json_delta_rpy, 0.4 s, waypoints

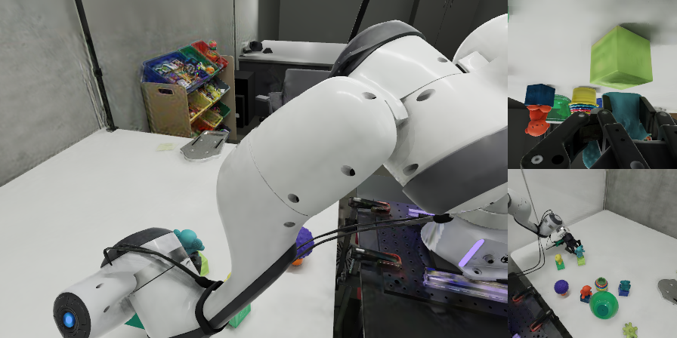R 601 135 87, 0 -82 -58, 100 0 -1, 35. Camera 326 550 640, 21 -81 -54, -97 -26 0

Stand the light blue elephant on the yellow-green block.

{"arm": {"position": {"x": -0.2, "y": -8.4, "z": -9.3}, "rotation": {"roll": -0.2, "pitch": 0.7, "yaw": -0.6}, "grip": 0.01}}
